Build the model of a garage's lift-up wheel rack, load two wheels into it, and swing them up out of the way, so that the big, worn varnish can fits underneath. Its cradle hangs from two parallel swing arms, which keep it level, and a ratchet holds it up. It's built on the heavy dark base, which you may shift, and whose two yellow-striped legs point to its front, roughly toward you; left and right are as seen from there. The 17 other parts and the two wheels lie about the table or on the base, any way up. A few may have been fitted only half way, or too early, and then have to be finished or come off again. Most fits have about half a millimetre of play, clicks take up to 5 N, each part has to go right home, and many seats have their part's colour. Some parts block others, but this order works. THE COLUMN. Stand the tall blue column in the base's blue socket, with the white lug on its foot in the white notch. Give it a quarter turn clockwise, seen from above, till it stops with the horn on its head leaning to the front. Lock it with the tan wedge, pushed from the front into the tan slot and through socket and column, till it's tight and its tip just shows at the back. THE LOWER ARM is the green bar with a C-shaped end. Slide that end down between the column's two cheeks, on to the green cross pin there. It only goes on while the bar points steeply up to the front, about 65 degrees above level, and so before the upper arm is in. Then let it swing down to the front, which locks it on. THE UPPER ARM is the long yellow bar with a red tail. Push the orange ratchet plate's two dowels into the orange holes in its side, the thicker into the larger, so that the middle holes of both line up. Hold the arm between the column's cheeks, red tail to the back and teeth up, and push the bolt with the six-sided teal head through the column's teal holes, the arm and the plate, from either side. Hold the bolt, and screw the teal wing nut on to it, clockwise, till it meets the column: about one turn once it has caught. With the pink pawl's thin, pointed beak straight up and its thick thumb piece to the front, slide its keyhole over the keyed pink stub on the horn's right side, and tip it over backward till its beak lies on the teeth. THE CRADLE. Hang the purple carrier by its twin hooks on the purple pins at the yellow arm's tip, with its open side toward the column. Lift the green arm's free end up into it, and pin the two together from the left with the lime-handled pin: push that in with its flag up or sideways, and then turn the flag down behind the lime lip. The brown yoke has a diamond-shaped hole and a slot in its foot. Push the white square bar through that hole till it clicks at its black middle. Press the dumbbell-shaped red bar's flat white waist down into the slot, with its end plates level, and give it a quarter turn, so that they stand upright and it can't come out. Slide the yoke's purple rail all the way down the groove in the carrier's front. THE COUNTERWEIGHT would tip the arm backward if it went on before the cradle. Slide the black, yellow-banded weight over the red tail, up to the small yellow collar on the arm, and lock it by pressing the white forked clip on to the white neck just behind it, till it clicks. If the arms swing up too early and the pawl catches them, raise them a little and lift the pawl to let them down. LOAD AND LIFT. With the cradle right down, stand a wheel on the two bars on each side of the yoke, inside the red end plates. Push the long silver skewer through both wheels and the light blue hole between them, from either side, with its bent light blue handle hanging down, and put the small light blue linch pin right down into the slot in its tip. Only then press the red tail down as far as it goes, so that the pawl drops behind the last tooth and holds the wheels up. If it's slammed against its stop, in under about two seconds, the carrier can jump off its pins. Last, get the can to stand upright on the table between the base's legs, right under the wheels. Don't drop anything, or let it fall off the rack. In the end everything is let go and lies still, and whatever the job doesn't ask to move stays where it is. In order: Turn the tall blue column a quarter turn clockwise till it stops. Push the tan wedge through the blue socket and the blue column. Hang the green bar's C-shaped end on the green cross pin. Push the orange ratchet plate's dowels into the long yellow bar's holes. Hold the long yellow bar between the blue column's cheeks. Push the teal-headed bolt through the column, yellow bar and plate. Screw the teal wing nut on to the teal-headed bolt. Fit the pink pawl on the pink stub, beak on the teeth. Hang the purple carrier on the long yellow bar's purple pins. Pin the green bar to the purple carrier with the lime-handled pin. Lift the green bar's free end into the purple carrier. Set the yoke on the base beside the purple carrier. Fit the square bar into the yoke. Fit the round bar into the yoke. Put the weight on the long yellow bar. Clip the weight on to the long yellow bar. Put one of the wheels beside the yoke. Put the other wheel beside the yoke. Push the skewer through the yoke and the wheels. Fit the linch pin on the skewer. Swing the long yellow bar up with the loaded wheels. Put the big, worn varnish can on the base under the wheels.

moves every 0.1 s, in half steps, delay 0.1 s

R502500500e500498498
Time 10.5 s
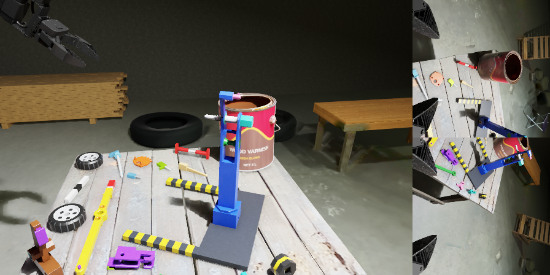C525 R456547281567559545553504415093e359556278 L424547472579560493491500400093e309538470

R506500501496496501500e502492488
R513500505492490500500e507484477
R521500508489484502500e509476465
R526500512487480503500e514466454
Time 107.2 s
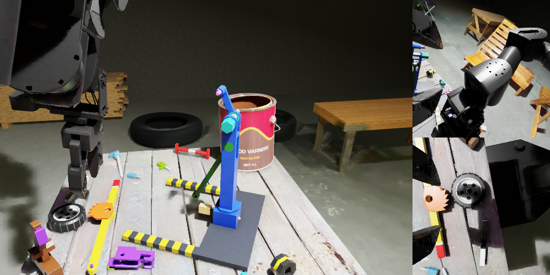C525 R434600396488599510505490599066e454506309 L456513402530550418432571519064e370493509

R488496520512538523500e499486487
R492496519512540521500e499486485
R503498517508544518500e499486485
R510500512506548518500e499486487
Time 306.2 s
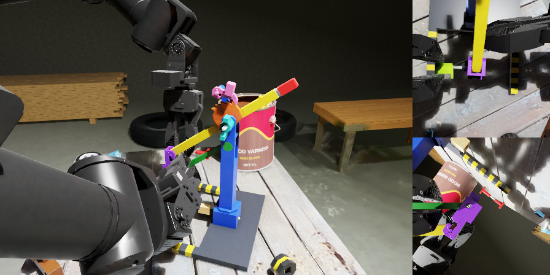C525 R492584396514514598444419519011e444514284 L486592412494597479404501529018e427491471

L497496483
L500500500500500500490
hold
hold
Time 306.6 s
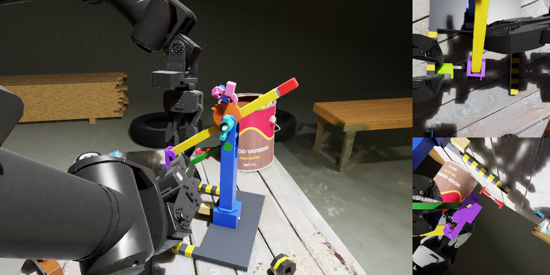C525 R492584396514514598444419519011e444514284 L486592411494598479404501529018e427491471

hold
L501496496
L501492494498502500490
L501494494
L501494496
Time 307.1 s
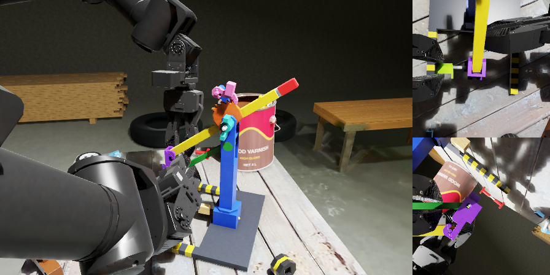C525 R492584396514514598444419519011e444514284 L486592411494598479404501529018e427491471

L501496496
L501496496
L501496496
L501496496
L501496496
L501496496
L501498496
hold
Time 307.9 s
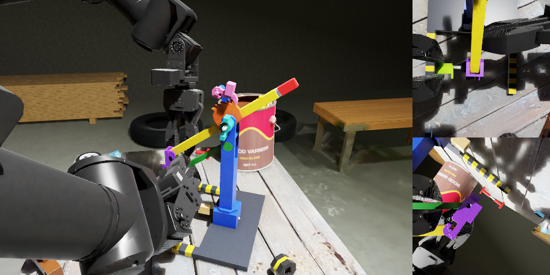C525 R492584396514514598444419519011e444514284 L486591410494597478405501530018e427491471

hold
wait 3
L498502502
L498502500
L497502495
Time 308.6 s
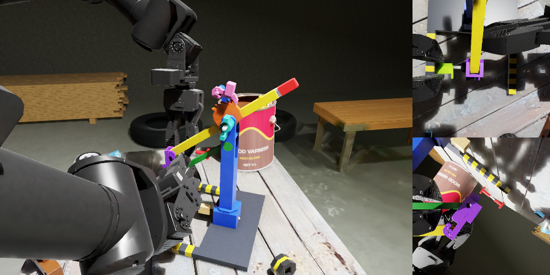C525 R492584396514514598444419519011e444514284 L486591410494597478405501530018e427491471

L497502493
L496502491
L494502489
L500500500
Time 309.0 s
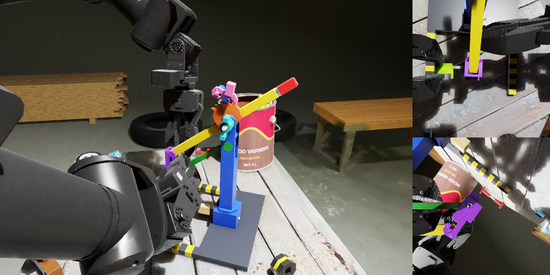C525 R492584396514514598444419519011e444514284 L486591410495598479404501529018e427491470

L500500500500500500490
hold
hold
L498500498
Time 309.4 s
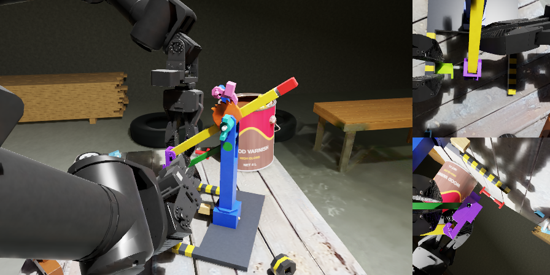C525 R492584396514514598444419519011e444514284 L486591410494597478404501529018e427491470

L497500495498502500490
L499500496
hold
hold
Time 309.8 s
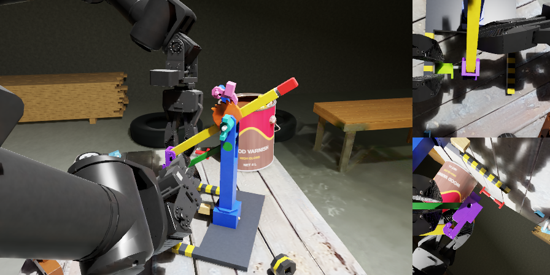C525 R492584396514514598444419519011e444514284 L486591410494597478405501530018e427491470

hold
L500500500
L498500498
L497500495
L497500493
L496500491
L496500489
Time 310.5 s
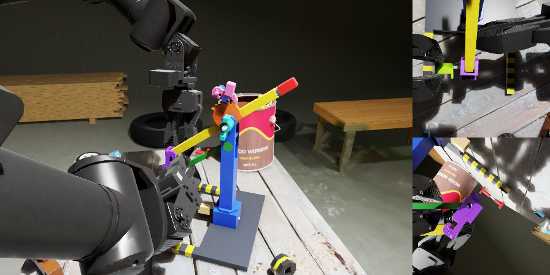C525 R492584396514514598444419519011e444514284 L486591409495597478405502530018e427491470

L495500487
L500500500
L500500500
hold
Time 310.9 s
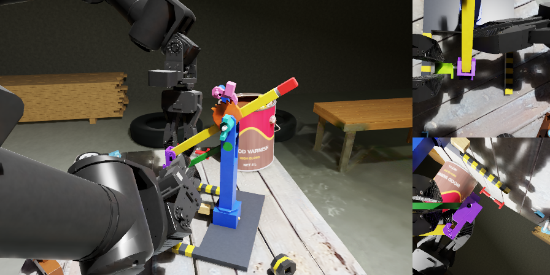C525 R492584396514514598444419519011e444514284 L486591408495597478405502530018e428491470

hold
L498500500502498500490
L498502498
L499500496
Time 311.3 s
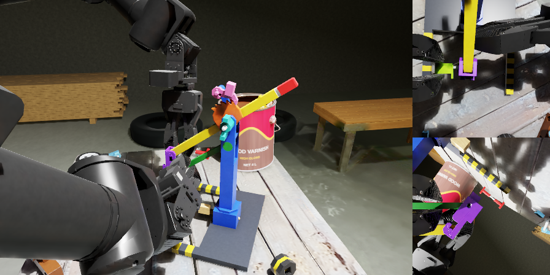C525 R492584396514514598444419519011e444514284 L486591409495597478404501530018e428491470

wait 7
R500502500
hold
hold
hold
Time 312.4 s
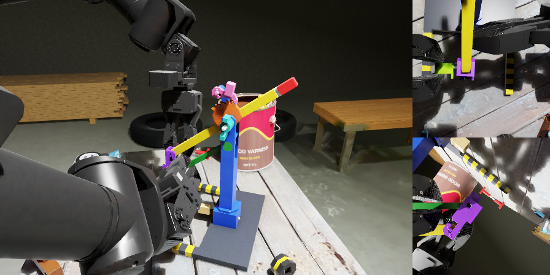C525 R492584396514514598444419519011e444514284 L486591408495597478404501529018e428491470

hold
L500498502
L499498504
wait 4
L500498500498500500490
L500498498
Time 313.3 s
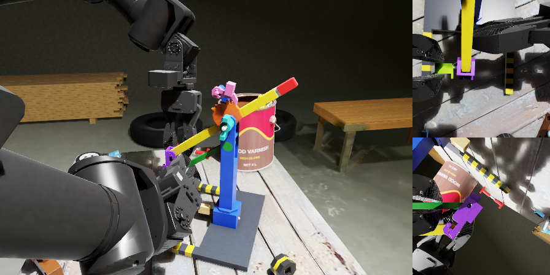C525 R492584396514514598444419519011e444514284 L485591408495597478404501530018e428491470

L500500498
L499500496
hold
hold
R500500498
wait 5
L500498498
hold
hold
L500500500
L500502500
L502502498
hold
L504500501
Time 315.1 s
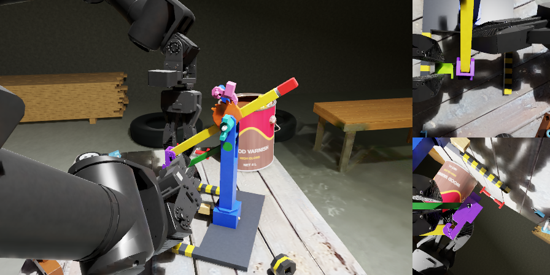C525 R492584396514514598444419519011e444514284 L485591408495597477405502530018e428491470

L502500502
L501500504
L501500504
L501500504
L501500504
hold
L500500500
hold
L498500498
L499500494
L498500491
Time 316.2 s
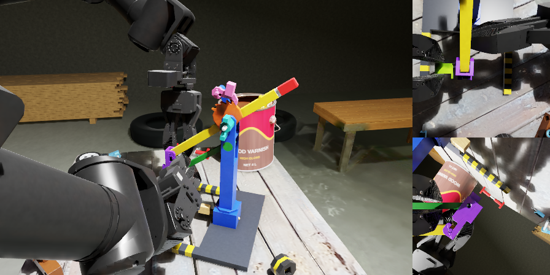C525 R492584396514514598444419519011e444514284 L485591408495597477404502530018e428491470

L498500489
L496500489
L496500489
L497500493
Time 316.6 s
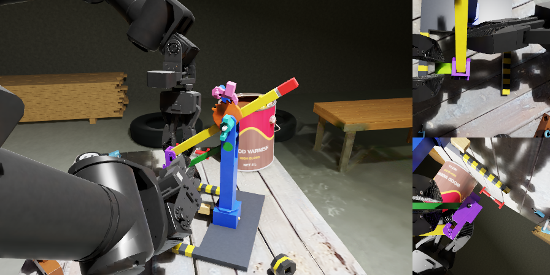C525 R492584396514514598444419519011e444514284 L485591406495597478404502529018e428491469

L499500496
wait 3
L499500496502502502490
L499500494
L499500496
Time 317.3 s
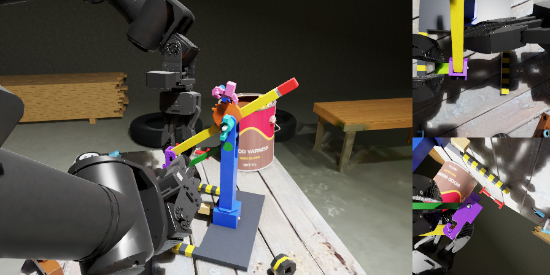C525 R492584396514514598444419519011e444514284 L485591405494597478405501530018e428491469

hold
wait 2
L500502500495500487490
L500502500490500471490
L498500502489502467490
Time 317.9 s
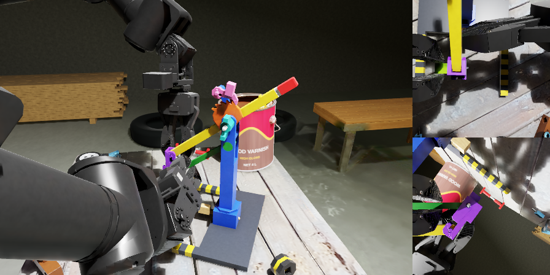C525 R493584396514514598444419519011e444514284 L485591405500597476405508530018e427491471

L498500502489502467490
L497500504489500465490
L497500504489500465490
L498500502491502467490
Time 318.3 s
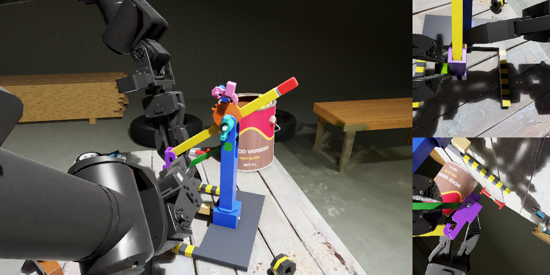C525 R493584396514514598444419519011e444514284 L485591405524592468410533529018e420492482

L498500502491502467490
L498502502489500465490
L497502504489500465490
L498502502489502467490
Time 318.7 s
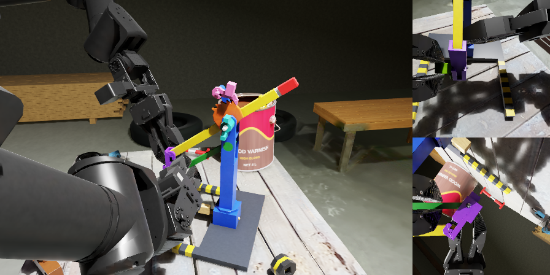C525 R493584396514514598444419519011e444514284 L485591405545580461422556526018e413496489

L498502502489502467490
L498502502489500467490
L498502502489500465490
L500502502489500465490
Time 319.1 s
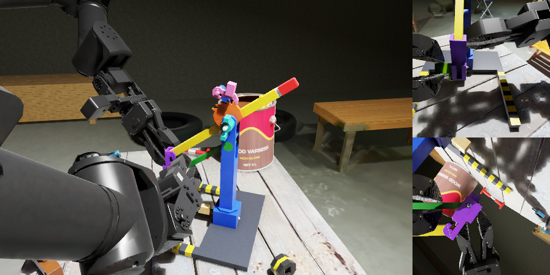C525 R493584396514514598444419519011e444514284 L485591404562564455438576522018e408502493

L500504502489500467490
L500502502489500467490
L500502502489500465490
L500502502489502465490
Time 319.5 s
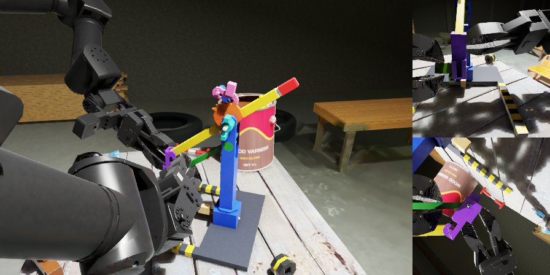C525 R493584396514514598444419519011e444514284 L486591404574546451456588516018e405509495

L500504500491502465490
L500504500491500465490
L500504500489500465490
L502502500489502467490
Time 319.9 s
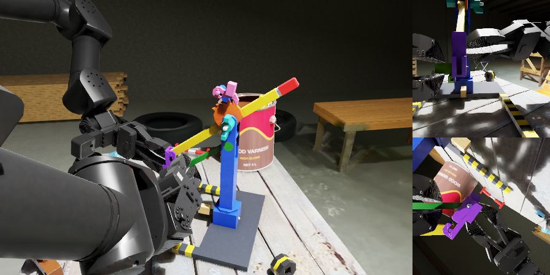C525 R493584396514514598444419519011e444514284 L486591405583518447483598507018e404519492

L502502500491502467490
L502502500494500480490
L502502498499500494490
hold
